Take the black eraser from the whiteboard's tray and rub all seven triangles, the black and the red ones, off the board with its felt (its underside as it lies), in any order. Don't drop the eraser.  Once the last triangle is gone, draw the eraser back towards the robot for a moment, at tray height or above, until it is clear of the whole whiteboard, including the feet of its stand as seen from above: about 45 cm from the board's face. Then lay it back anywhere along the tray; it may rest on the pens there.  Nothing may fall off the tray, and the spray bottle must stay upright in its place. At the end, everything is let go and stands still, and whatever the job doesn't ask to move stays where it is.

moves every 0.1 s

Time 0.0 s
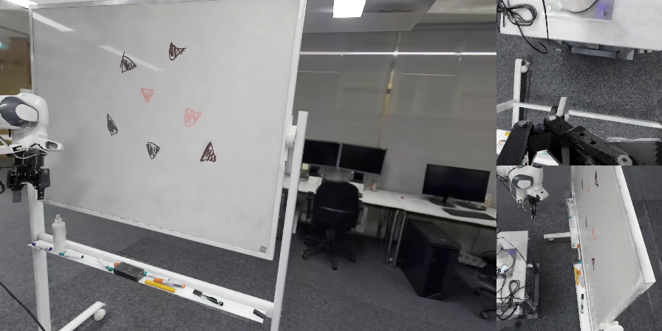C511 R330585432513595473404519521088e327514332

R508509505501508502478
R516518511502516504478
R522524515503519505480
R520523515503518504490
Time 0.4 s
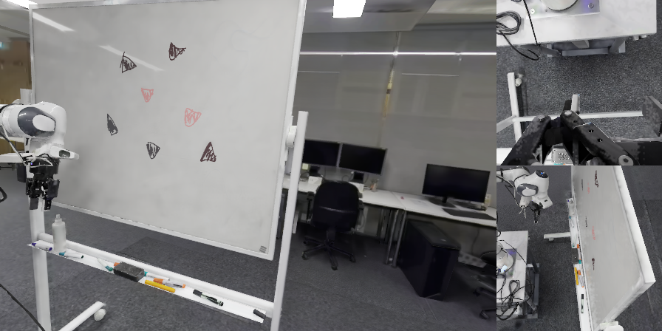C511 R337592436503597474410514542066e328513335

R517520513503518504500
R518521513503518505500
R519522515502518505500
R519522515503518504500
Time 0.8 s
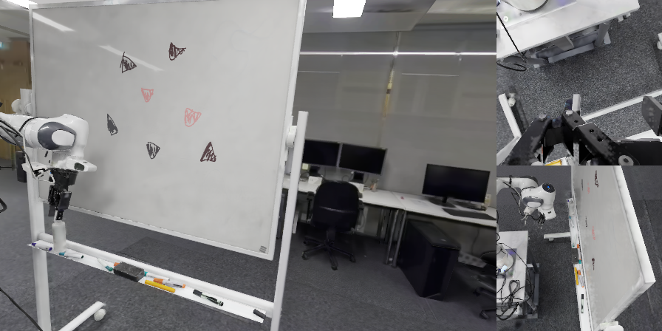C511 R344600441490597478424507565065e329512340

R519521515503518504500
R519521514503518505500
R519522514503518505500
R519522515503519504500
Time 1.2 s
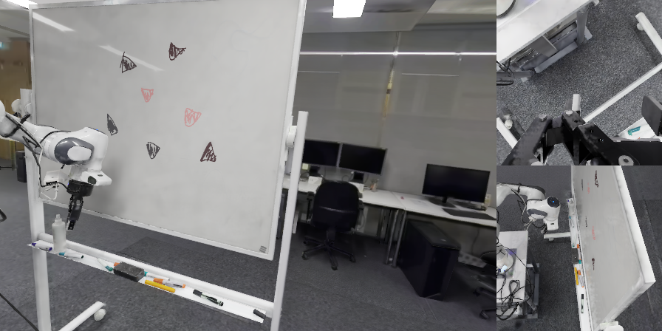C511 R352609447479597486444500583065e331511346

R519521514503519504500
R519521514503518504500
R520521514503518505500
R519522514503518505500
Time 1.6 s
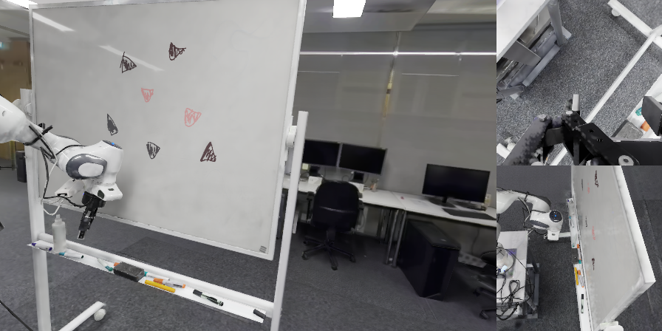C511 R361618453471596497469494595065e335510353

R519521515503518504500
R520521515503518504500
R520521515503518504500
R520522514503518505500
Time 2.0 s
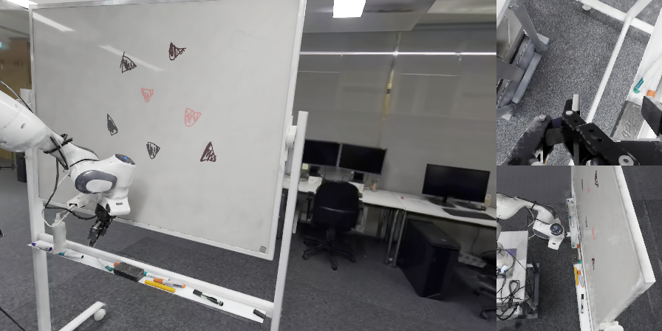C511 R369626459466594509496489599065e340510360

R519523516502518504500
R519524517502517504500
R518524518502514503500
R517525519503513503500
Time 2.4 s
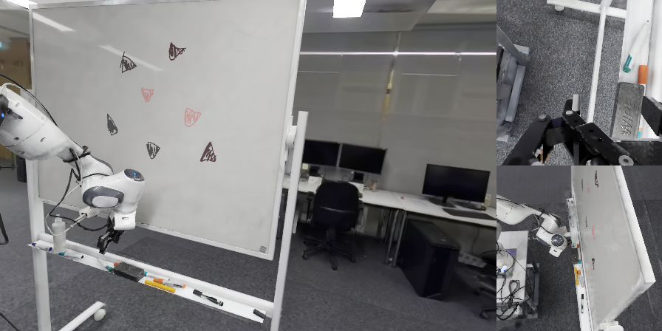C511 R376636465464591520519487597065e346511369

R515525520502511502500
R514526520502509502500
R508515513501504501500
R506513512501502501500
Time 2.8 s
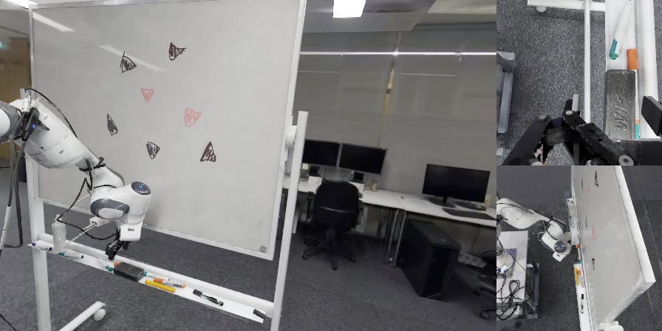C511 R381645471464590525530486594065e353514378

R505512512
R506517514501502500500
R504513509
R502506507
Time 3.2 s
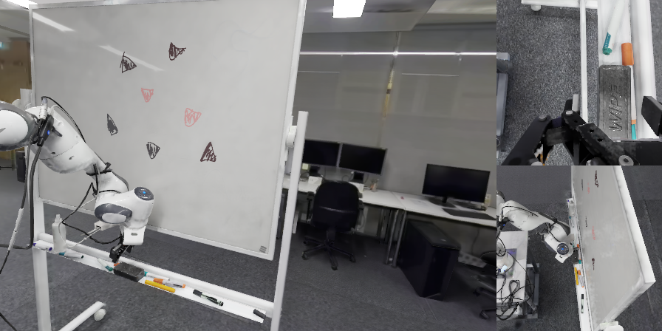C511 R382651475465590526531485594065e356517384

R502505507
R503508508
R503509507
R502505506
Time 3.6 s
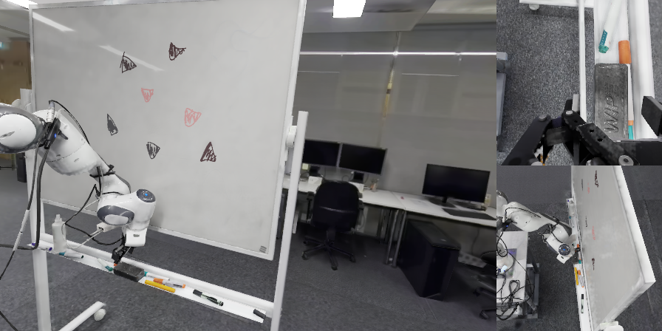C511 R383653477465590526531485594065e357518386

R501505505
R502506505
R502506505
R502503504
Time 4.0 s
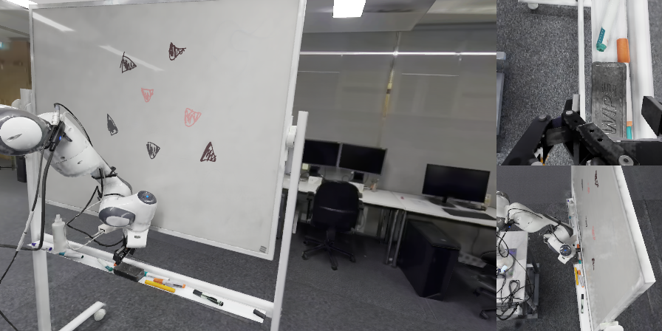C511 R384655479465590526531485594065e359519388

R501501502
hold
hold
R502512505
R504522508
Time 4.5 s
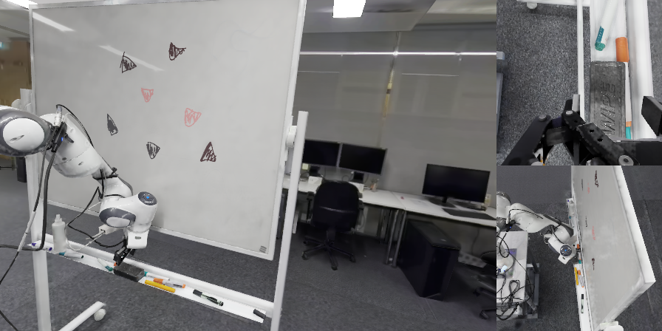C511 R384658480465590526531485594065e359520390

R504526510
R503520507
R501511504
R501510502
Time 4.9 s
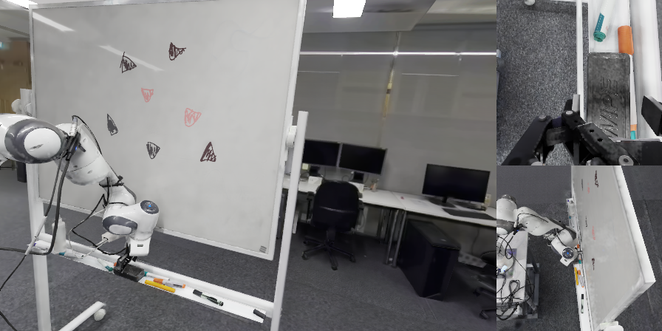C511 R385666482465590526531485594065e363524396

R501510503
R501507502
R501506501
R501506501
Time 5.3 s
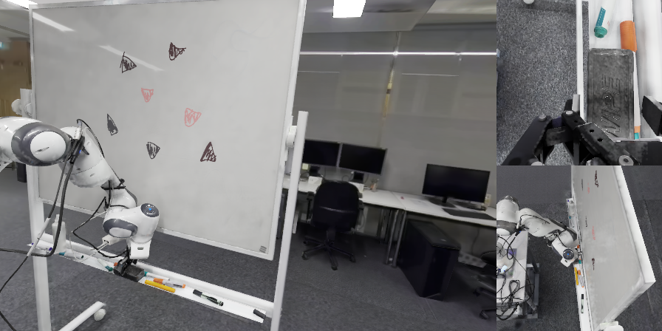C511 R385669482465590526531485594065e364526398

R501508502
R501506502
R501503502
hold
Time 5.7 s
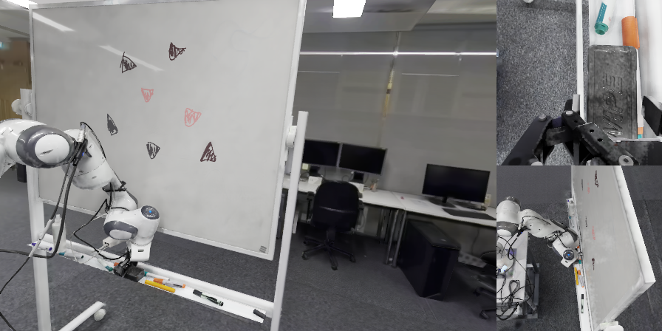C511 R385671483465590526531485594065e365527399

R500501501500501500460
R500501501500501500460
R500501500500501500460
R500500500500500500460
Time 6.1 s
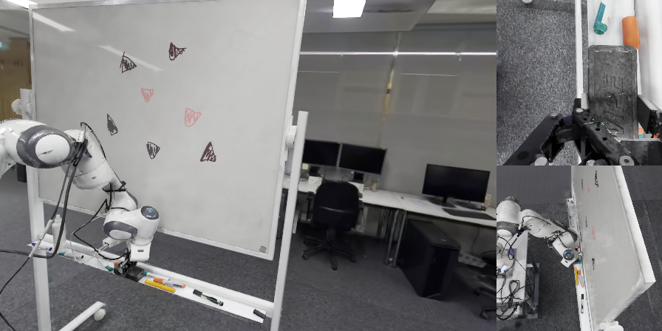C511 R385671483465590526532485594050e365527399

R500500500500500500460
R500500500500500500460
R500500500500500500460
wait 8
R500477492502500500490
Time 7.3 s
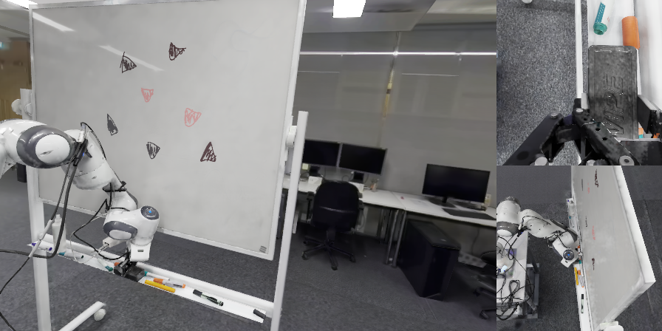C511 R385670483465590527532485593050e364526397

R499454484504500499490
R499435480509499497490
R500437481513499496490
R504446485516499496490
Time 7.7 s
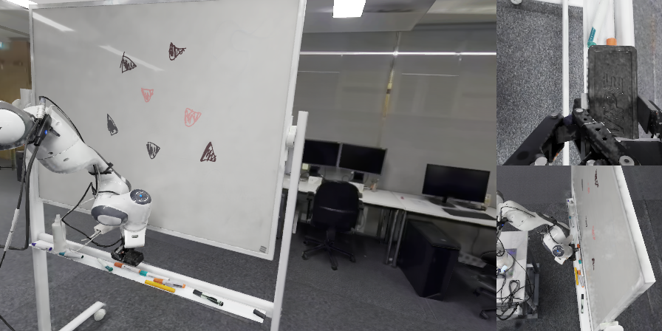C511 R387647476469587539530470591050e354515380

R507446486518499495490
R507443487519499495490
R506443487519499494490
R507446489519498495490
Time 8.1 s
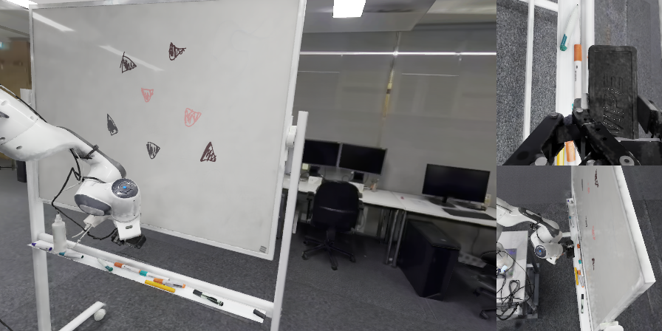C511 R390624472476576560525445580050e342510361

R508448492520499495490
R509451496520499495490
R510454498520499494490
R510456502520499495490
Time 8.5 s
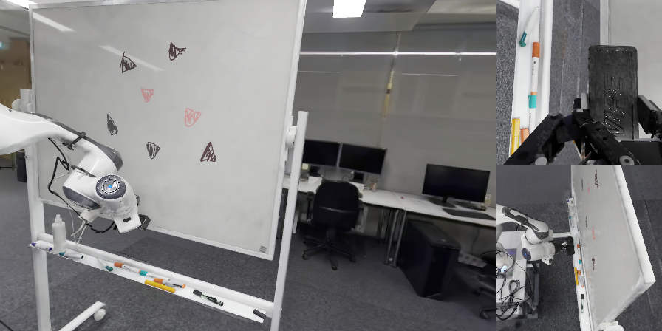C511 R395604470480559578518424562050e334510348

R511458503520500495490
R511460505520500495490
R512461507520500494490
R513461509520499494490
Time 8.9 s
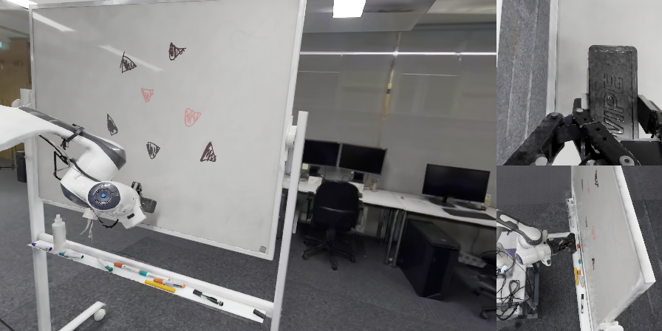C511 R400587472484537592511408538050e333511343

R514461511520500495490
R514459514520500495490
R516459516520500494490
R517455523517500495490
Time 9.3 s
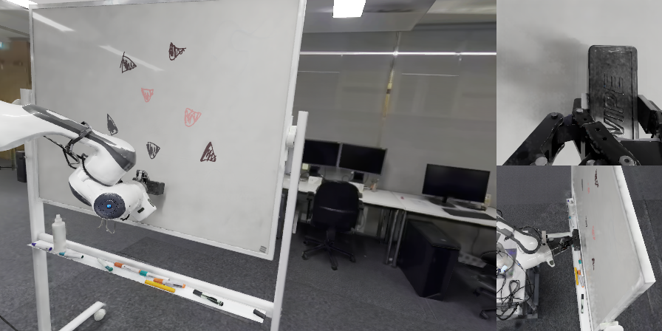C511 R407571477486512598503401512050e336511344

R518452529514500496490
R510470521508500498490
R503490508
R499502498
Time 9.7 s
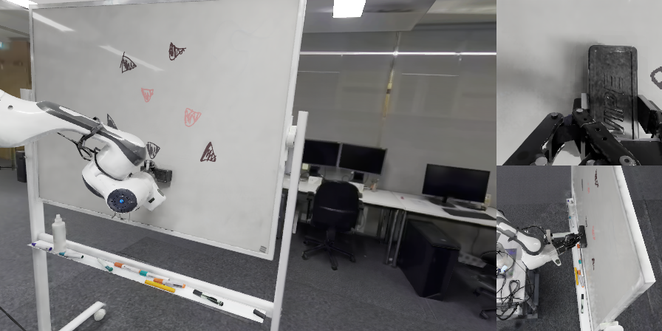C511 R410562484486503599500400504050e339510348

R499496499
R500496500
R500498500
R500498500
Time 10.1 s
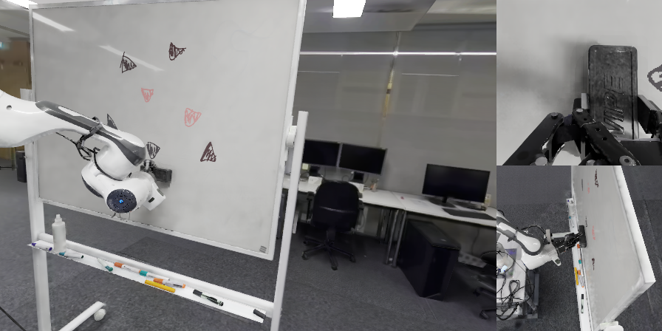C511 R410561484486503599500400503050e339510348

hold
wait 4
R498495503
R496490506
R492480508
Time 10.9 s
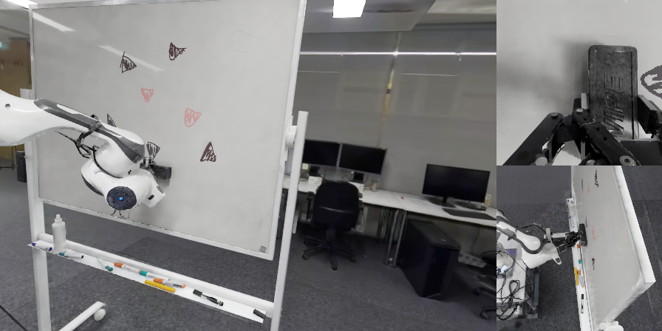C511 R409558485486502599500400502050e338510347

R489474508
R486470508
R485472508
R484474508
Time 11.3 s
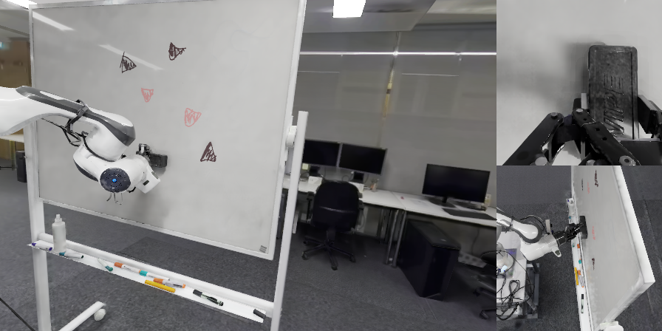C511 R402545488486502599500400502050e334511342

R482474509
R479477509
R477481510
R472485511
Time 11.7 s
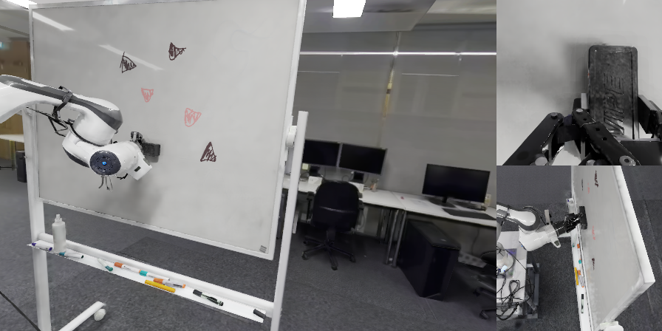C511 R394538491486502599500400502050e331512339

R469488512
R471491511
R472493511
R470494512
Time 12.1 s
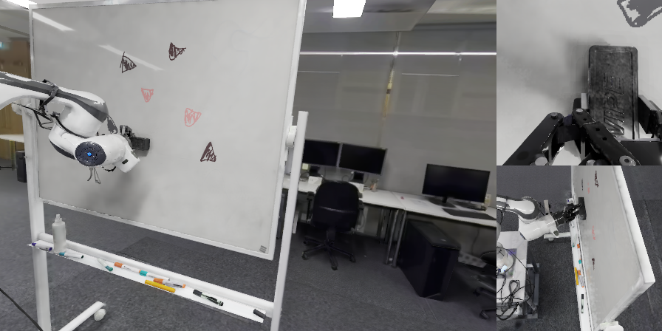C511 R382534495486502599500400502050e328513337

R470495512
R470493512
R471491511
R471491511
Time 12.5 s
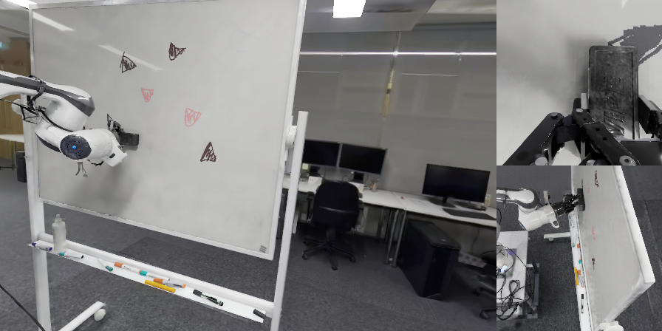C511 R369531499486502599500400502050e326513336

R475488510
R478485509
R480477509
R483474508
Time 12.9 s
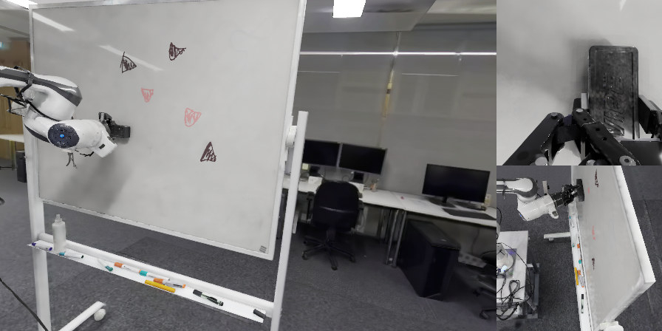C511 R360523502486502599500400502050e325514336

R492471505
R496471504
R505471502
R512473500
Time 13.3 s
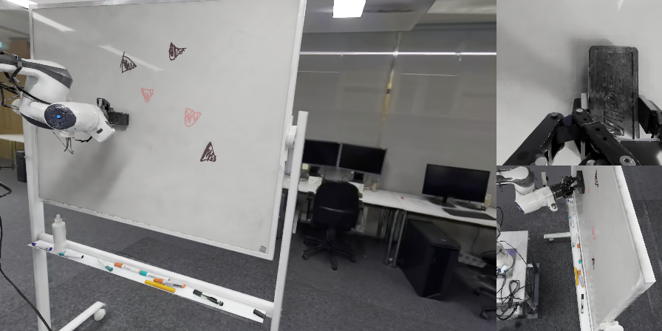C511 R360511502486502599500400502050e325514336

R519476497
R522477496
R524481496
R525482495
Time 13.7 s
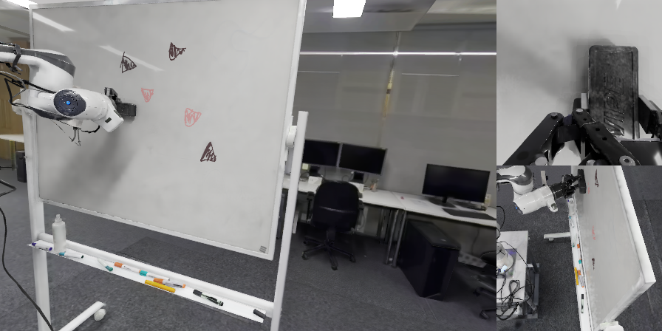C511 R368501500486502599500400502050e327513336

R526483495
R527482495
R526483496
R526482495
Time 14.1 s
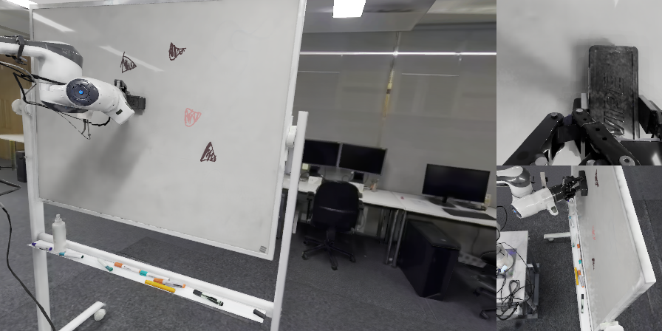C511 R379494497486502599500400502050e328513337

R525481496
R523479496
R516475499
R511472501
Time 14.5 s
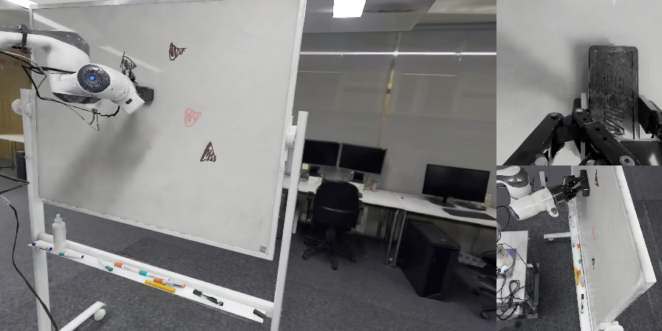C511 R387484495486502599500400502050e330512340

R498471505
R491472507
R484475509
R483476509
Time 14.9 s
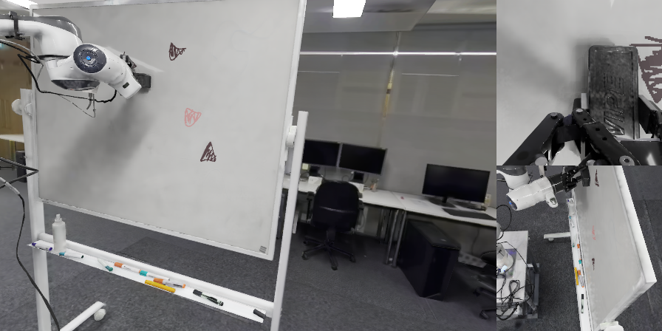C511 R382473497486502599500400502050e330511343

R483477510
R483476510
R487474508
R490471507
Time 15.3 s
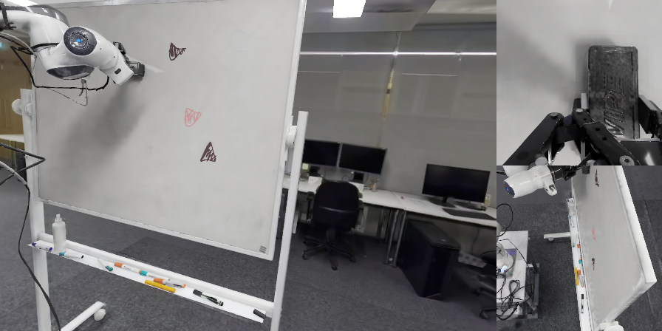C511 R375462499486502599500400502050e330511346

R500470504
R506471502
R516473499
R520475498
